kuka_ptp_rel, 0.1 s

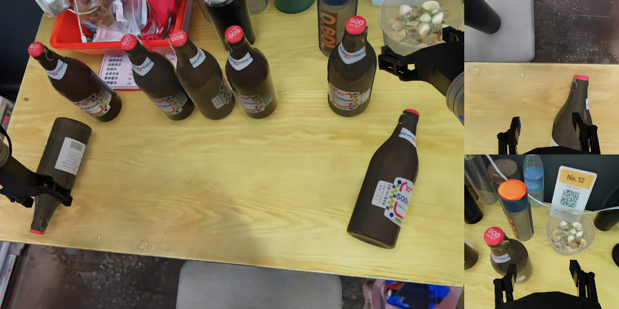R joints -7 16 22 -116 -10 54 48, 462 -325 220, 78 22 -59, 27 -96 0, 72. L joints -80 67 108 -110 16 -42 -71, 266 273 113, -24 0 -97, -5 100 1, 72. Camera 149 -209 704, 31 24 -92, 6 -97 -23

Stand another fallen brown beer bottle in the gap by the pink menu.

L: PTP_REL {A1 0.66, A2 2.02, A3 -0.18, A4 0.33, A5 5.76, A6 -4.90, A7 3.63}
L: GRIP(72.0)
